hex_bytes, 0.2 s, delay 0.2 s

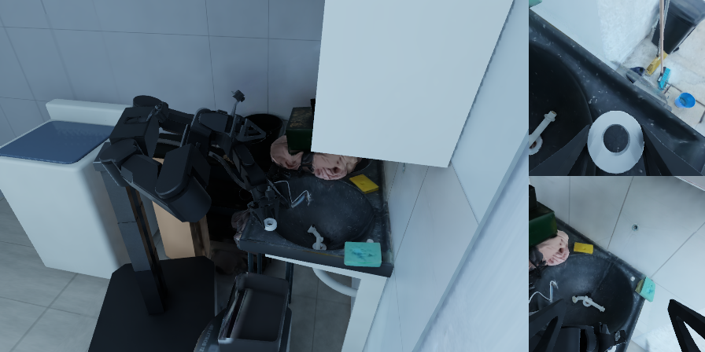R -20 452 907, 93 34 14, 25 -30 -92, 99. L 19 777 837, 31 68 -66, -90 -1 -43, 48. Camera 826, 0 56 83, 100 0 0

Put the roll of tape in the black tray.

8008008008008008000298007FC802800800800A78
